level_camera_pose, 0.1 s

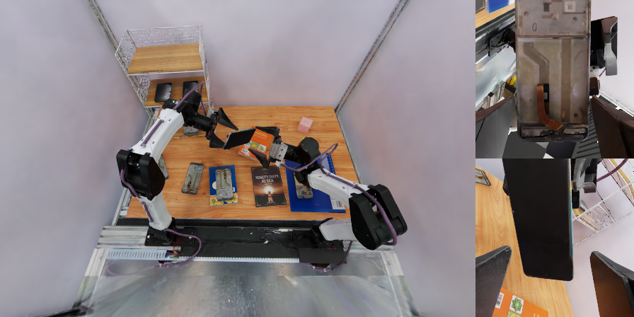R 60 584 430, -95 -12 28, 28 -73 63, 84. L -33 569 430, 91 40 -10, 41 -83 39, 76. Camera 864, -1 86 51, 100 1 0
R515646357405488528528427563084 L492642357591540490541417539076

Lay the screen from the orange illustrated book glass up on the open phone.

R515646357405488528528428563084 L491639356592536488538417540062
